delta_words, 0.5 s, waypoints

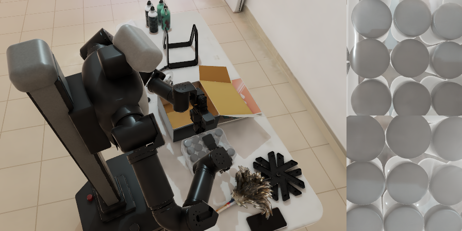R 218 1181 538, 9 95 31, 90 -21 39, 92. L 142 1161 722, 9 97 -23, -93 0 -37, 0. Camera 1242, 0 81 59, 100 0 0

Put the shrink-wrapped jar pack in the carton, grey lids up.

R left 5 up 1 away 12 ccw 1 close 1 L right 4 near 13 tipaway 0
